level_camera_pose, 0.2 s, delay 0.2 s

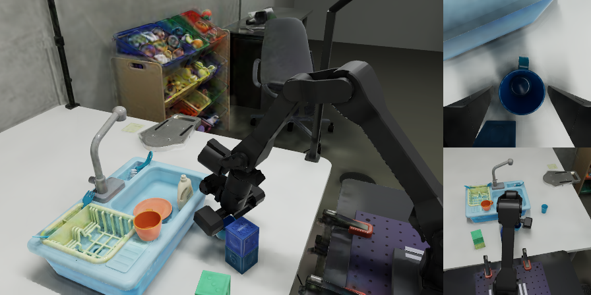R 9 601 659, -20 96 21, 72 0 70, 77. Camera 637, 0 50 87, 100 0 0
R502650415480596521572500570077

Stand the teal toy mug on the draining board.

R502652415480596521572499570077
